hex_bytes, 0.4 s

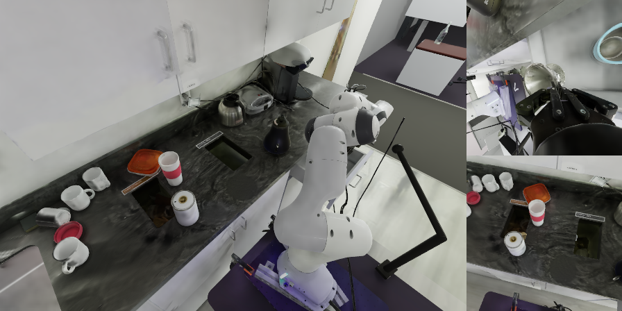R 549 867 771, -46 84 -27, 71 54 45, 9. Camera 862, 0 73 68, 100 0 0

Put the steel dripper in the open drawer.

7A79C5A1880083E86CFFF
